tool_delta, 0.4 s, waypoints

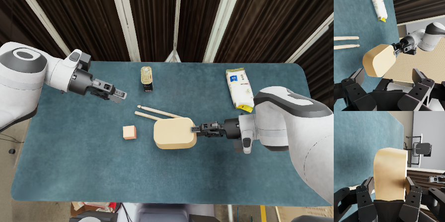R 115 688 176, -92 39 1, -39 -92 1, 55. L -151 565 260, 87 44 -21, 39 -89 -23, 85. Camera 860, 0 94 35, 100 0 0

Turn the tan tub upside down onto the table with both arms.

R509419534502500500460 L469467504548481550500
